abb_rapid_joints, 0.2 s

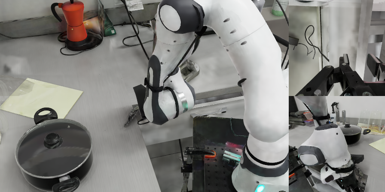R joints -35 43 -7 -141 15 200 104, 322 -371 -39, 10 -30 -95, 35 -88 32, 37. Camera 270 659 991, 8 -74 -67, -99 -11 0
MoveAbsJ [-34.7,43.2,-6.5,-140.6,15.5,200.5,104.4], vmax, fine, tool0;
g_MoveTo 36.6;

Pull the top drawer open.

MoveAbsJ [-36.0,46.5,-5.3,-138.5,15.2,203.2,105.6], vmax, fine, tool0;
